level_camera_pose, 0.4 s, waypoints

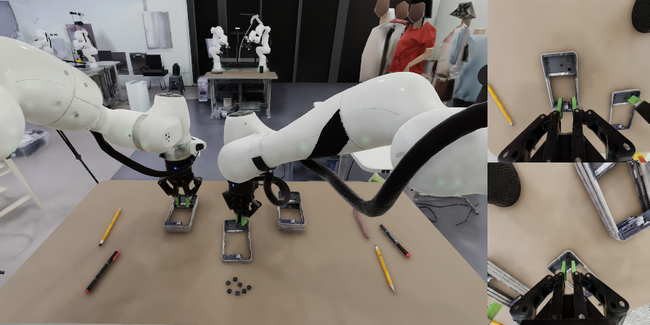R -6 554 682, 0 100 0, 81 0 -59, 9. L -195 517 725, -1 100 2, 100 1 0, 18. Camera 585, 0 46 89, 100 0 0
R498639420500600500581500441009 L451629431499600502600501500018

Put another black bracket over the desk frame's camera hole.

R498642421500600500581500441000
